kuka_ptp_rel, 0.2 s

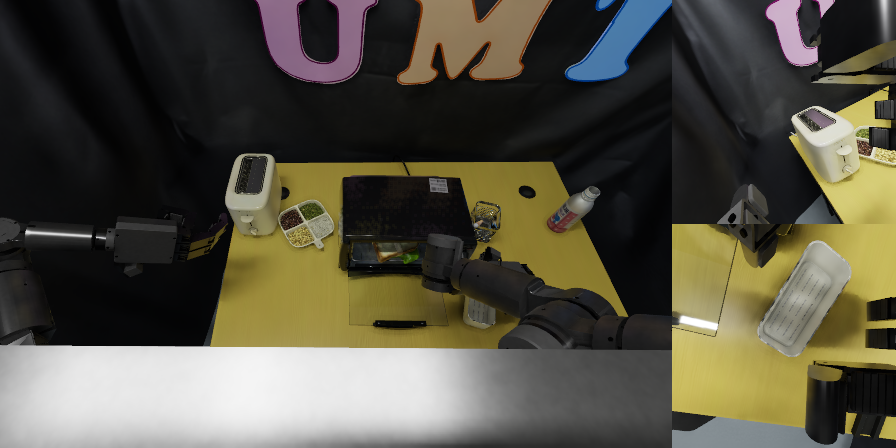R joints -69 114 -113 21 110 98 128, 366 -410 114, 5 17 -98, 34 92 18, 112, tips -60 -34 151, -97 -161 147, -72 -181 144, -6 -90 64. L joints -92 -74 -126 83 -72 -111 -3, 461 382 302, 83 33 -44, 33 -94 -7, 128, tips -62 48 146, -95 191 126, -74 219 119, -11 105 32. Torso joints 248. Base. Camera 61 0 929, 53 1 -85, 1 -100 0

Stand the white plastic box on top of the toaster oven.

R: PTP_REL {A1 -0.60, A2 0.00, A3 0.59, A4 -0.02, A5 -1.35, A6 -1.06, A7 0.20}
R: GRIP(113.2)
L: PTP_REL {A1 -0.28, A2 0.00, A3 -0.26, A4 0.92, A5 -0.23, A6 -0.67, A7 -1.13}
SET_torso({t1 -6.3})
